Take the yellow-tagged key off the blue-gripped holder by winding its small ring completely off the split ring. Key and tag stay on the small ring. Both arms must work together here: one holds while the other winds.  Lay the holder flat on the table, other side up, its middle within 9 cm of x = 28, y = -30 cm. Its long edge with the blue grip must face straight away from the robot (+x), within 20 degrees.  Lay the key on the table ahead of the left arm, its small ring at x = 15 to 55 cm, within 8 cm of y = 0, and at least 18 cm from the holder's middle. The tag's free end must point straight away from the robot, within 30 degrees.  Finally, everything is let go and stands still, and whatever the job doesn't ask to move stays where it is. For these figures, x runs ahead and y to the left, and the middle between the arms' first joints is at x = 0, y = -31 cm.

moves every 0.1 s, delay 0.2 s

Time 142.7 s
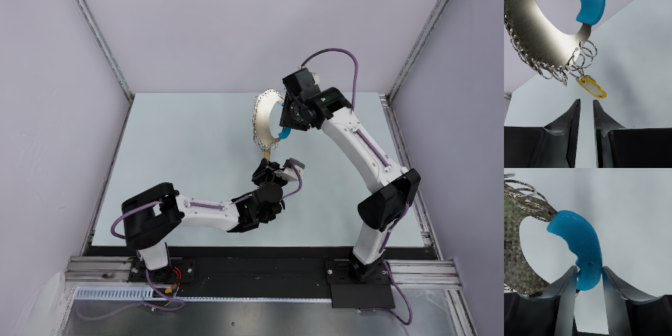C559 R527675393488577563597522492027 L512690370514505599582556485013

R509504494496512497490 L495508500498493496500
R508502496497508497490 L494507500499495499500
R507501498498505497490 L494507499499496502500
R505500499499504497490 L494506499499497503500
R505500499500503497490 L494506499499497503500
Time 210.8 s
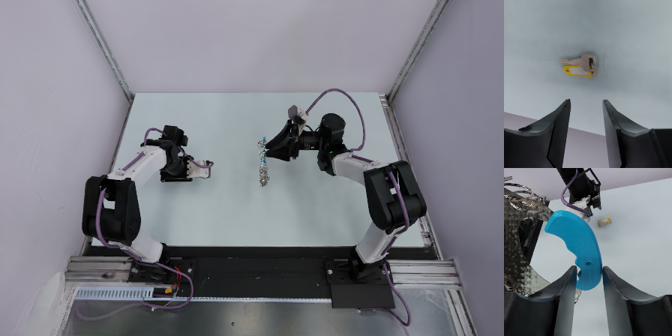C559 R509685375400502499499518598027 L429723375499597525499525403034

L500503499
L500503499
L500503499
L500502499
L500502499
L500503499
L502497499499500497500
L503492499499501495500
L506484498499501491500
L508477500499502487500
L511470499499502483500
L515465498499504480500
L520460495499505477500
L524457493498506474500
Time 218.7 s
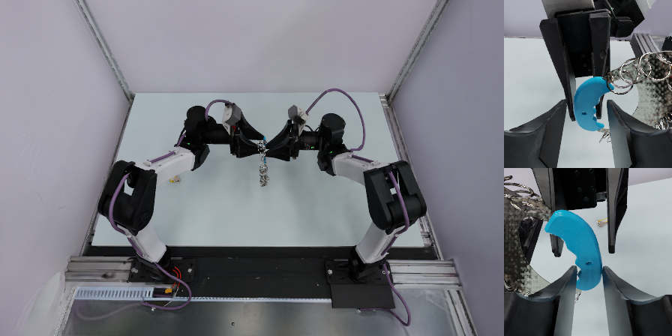C559 R509685375400502499499518598027 L510678377600499498498494400043

L500499499500500499460
L500499499500500499460
L500499500501500499470
L500499499500500499472
L500499499500500499472
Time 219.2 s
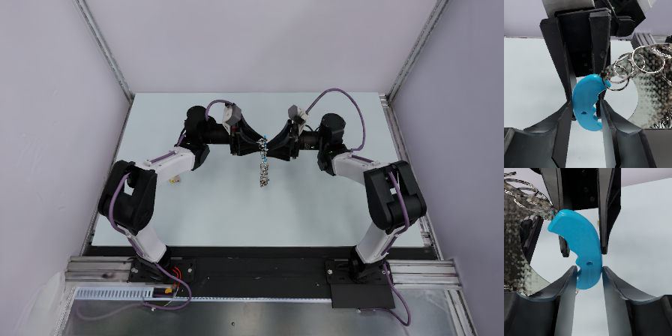C559 R509685375400502499500518598027 L510678377600499498498495400029

L500499499500500499472
hold
hold
hold
hold
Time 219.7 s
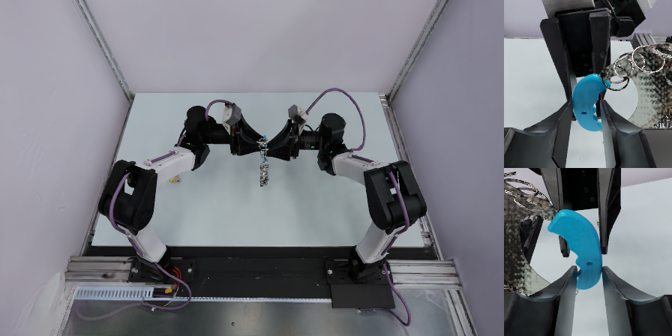C559 R509685375400502499500518598027 L511678377600498498498495400029

hold
hold
hold
R500501499500500500514
R500501499500500500506
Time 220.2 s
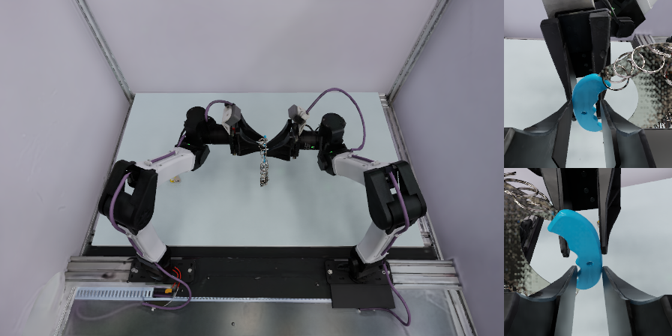C559 R509685375400502499500518598027 L511678377600498499498495400029

R500501499500500500505
hold
hold
hold
hold
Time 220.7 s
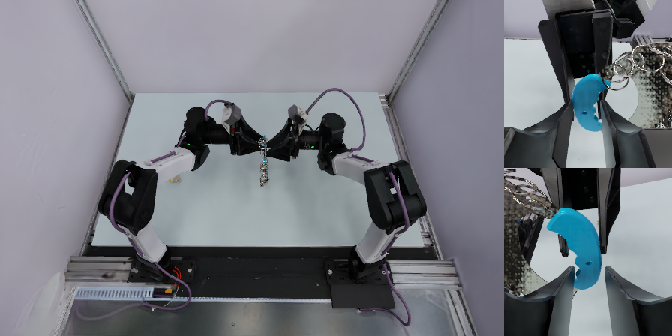C559 R509685375400502499500518598032 L511677377600498499498494400029

R500501499500500500508
R500501499500500500508
R500501499500500500507
hold
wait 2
R503500499
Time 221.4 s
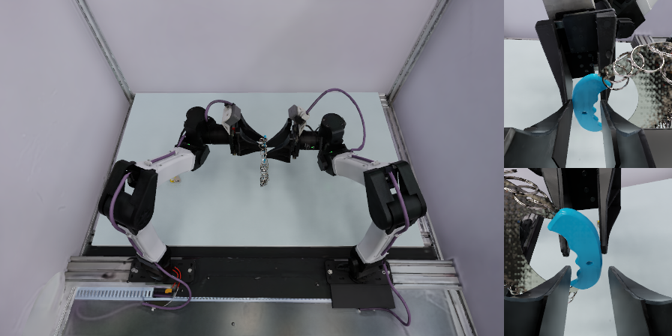C559 R509685375400502499500518598040 L511678377600498499498495400029

R506500499
R514500500500500500507
R521498501500500500507
R528496498501503500509
R532493498501506500500
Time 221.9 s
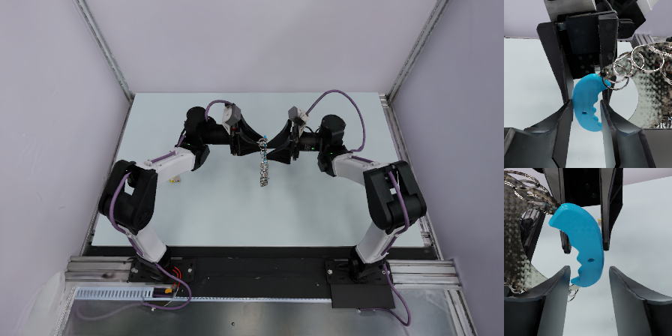C559 R510687374400502499499519598044 L511678377600498499498494400029

R529491495502507501500
R524489495502506501500
R520492496501506501500
R517495497500506500500
R516495498500506500500
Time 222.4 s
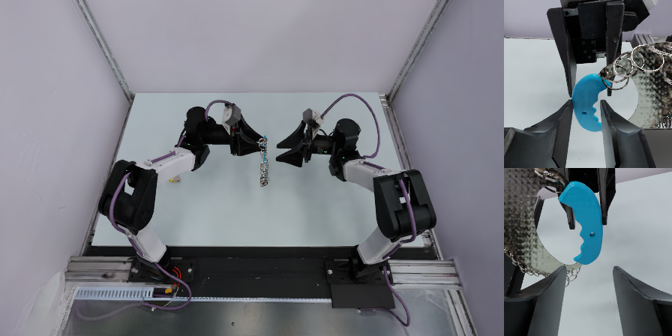C559 R519686373400502506506517598050 L511678377600498499498494400029

R514495499500506500500
R514496500499506500500
R514499501498507500500
R513499502498507500500
R510499503498506500500
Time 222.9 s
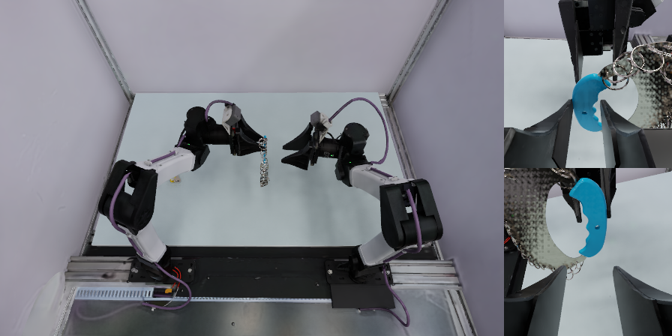C559 R523684371401501510510516598050 L511678377600498499498494400029

R508499504498505500500
R506499505498504500500
R506500505497504500500
R506500505497504500500
R506500505497504500500
R505500504498503500500
R503500502
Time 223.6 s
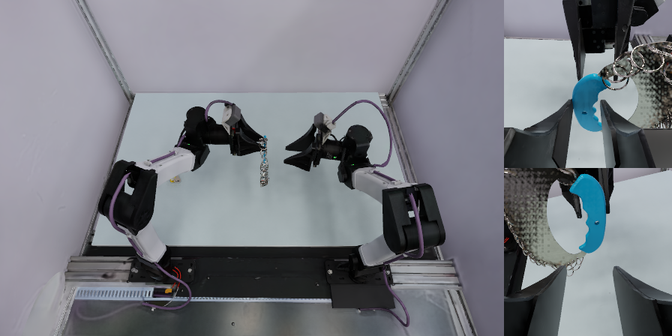C559 R525684371401501513513516598050 L510678377600498499498495400029

R501500501
hold
hold
R505499498500503499500
R511499497500506499500
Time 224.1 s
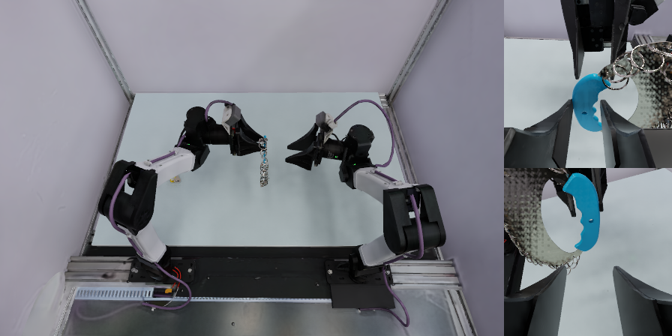C559 R526684372401501515515517597050 L510678377600498499498495400029

R521499494500510498505
R527500494502513496505
R534502493502517495500 L500502499500500503490
R539504492502519494500 L500504499500501506490
R542507491501521493500 L500507499500501510490
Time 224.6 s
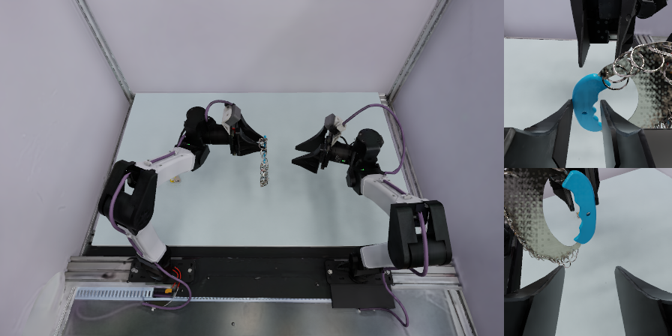C559 R533683370403503526526517595054 L510678377600498499498495400029

R543509491500521493500 L500508500501501513490
R542511491499521493500 L501509501502500517490
R542513491498521494500 L500512500503500520490
R543513490497521494500 L500518498502501524490
R543512490497521494500 L498525497501501527490
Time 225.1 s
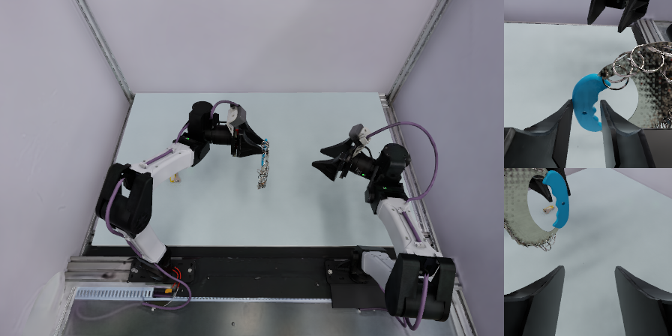C559 R549681366415507553553510584054 L511681376599511498498495400029

R543511490497520494500 L497531496501501530490
R542512489497519494500 L496540496499501532490
R538513490496517495500 L496548496497501533490
R534513490496516495500 L495550496496501533490
R526511492497512496505 L495547497497501533490
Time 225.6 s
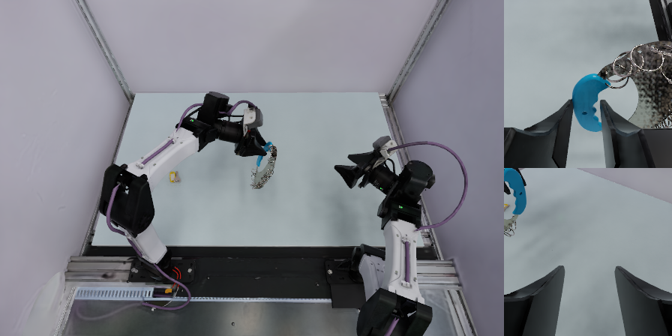C559 R567681363436511576577504564054 L512684375592538499498501400028

R521510494498509497505 L496543498499501532490
R512507497498504498500 L496540498499501531490
R505506499 L496540498499500531490
R500505500 L496541499499500531490
R499503501 L496542500500500532490
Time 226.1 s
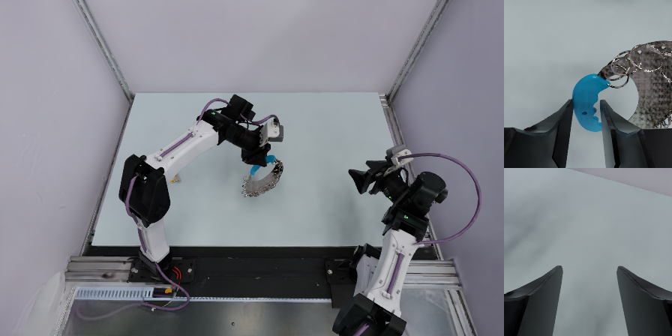C559 R577683360451515586587501549059 L512697373572569497497500400028

R499501501 L496543500500500532490
L495543499500500532490
L495543499500500532490
L494542499500499531490
R498498500 L493531500499499524490
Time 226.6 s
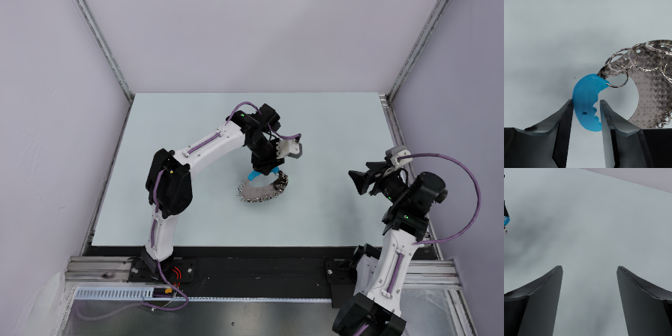C559 R577684360451516586587501549059 L514710372545589498494501400028

R498497500 L491529499498498522490
R498496499 L490524499498497520490
R498497499 L492521499498497518490
R499497500 L493523496498498517490
R500497500 L493522494497498516490
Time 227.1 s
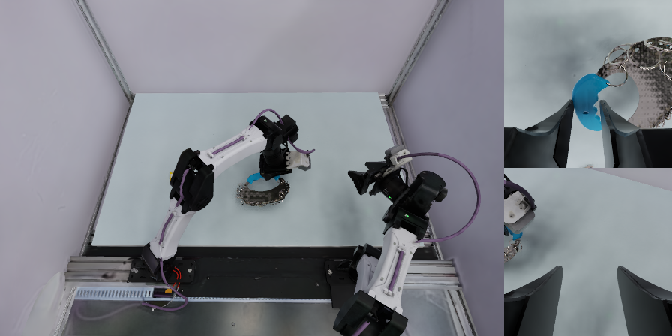C559 R577685360450517585586502551059 L515720373522598501493502400027

R500497500 L492519495497498515490
R500497500 L493517496497498513490
R500497500 L492516496497498513490
R500497501 L491516495497498513490
R500498501 L492517495497499513490
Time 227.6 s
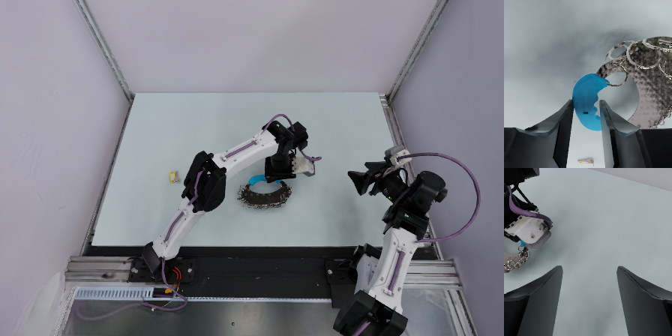C559 R577685360449516585586502551059 L516725373510599502493503400027

L491515494497499511490
L490512494496499509490
L489508495496498507490
L490507496496498506490
L491507496497498506490
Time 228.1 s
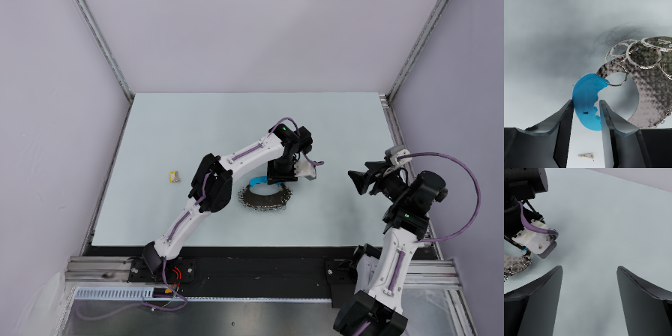C559 R577684360449516585586502551059 L517727373503600503492503400027

L492507497497498506490
L492507497497499505490
L493506497497499504490
L495503497498500502490
L497500499
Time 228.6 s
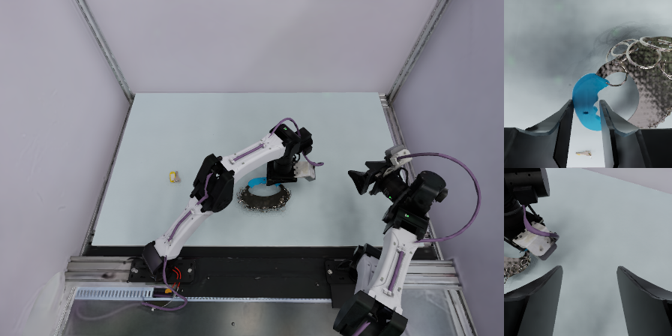C559 R577684360449516585586501551059 L516729372500600500493500400027

hold
hold
hold
hold
hold
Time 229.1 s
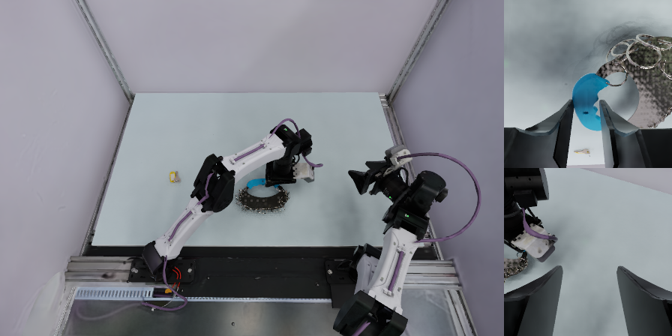C559 R577684360450516585586500551059 L515729372498600499493499400027

hold
hold
hold
hold
hold
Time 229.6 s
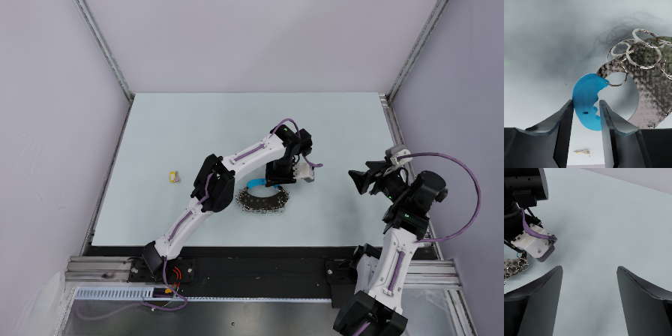C559 R577684360450516585586501551059 L515729372498600499493499400027

hold
hold
L501498501
L501498501
L501498501
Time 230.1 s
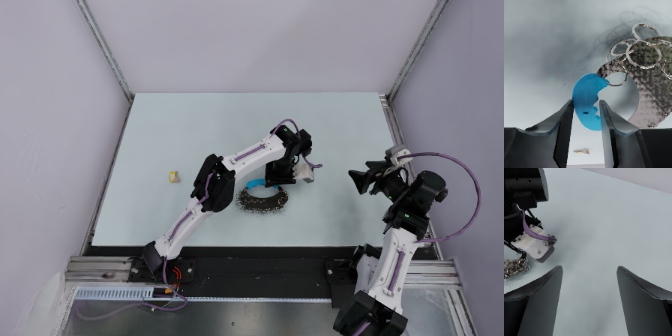C559 R577684360450516585586501550059 L514729371498600499493499400027

L501498501
L501498501
L501498500
L501498500
L500498500
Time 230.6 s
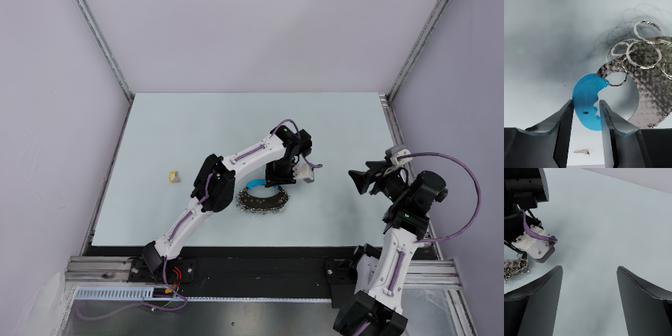C559 R577684360450516585586501550059 L515730371498600499493499400027

L500498500
L500498500
L500497500
L500497500
L500497500
L500497500
L500497500
L500497500
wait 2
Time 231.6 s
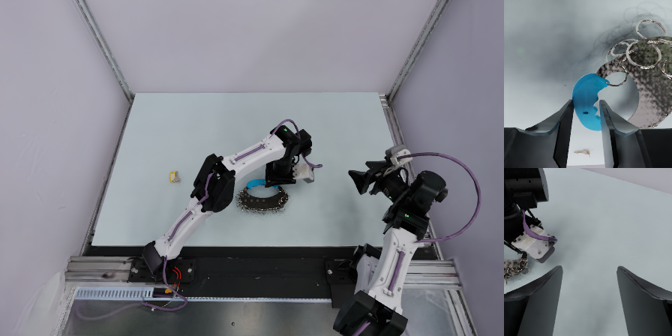C559 R577684360450516585586501550059 L515729371498600499493499400027

hold
hold
hold
hold
hold
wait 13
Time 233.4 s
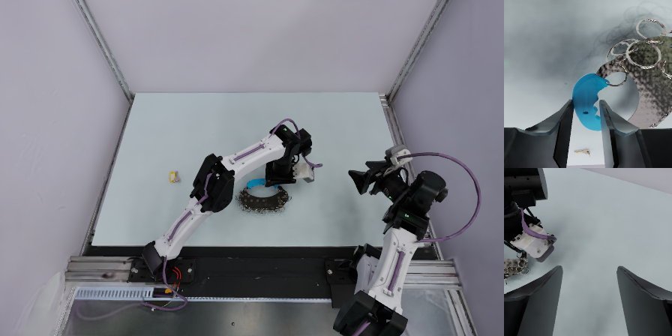C559 R577684360450516585586501550059 L515729371499600499493499400027

hold
hold
hold
hold
hold
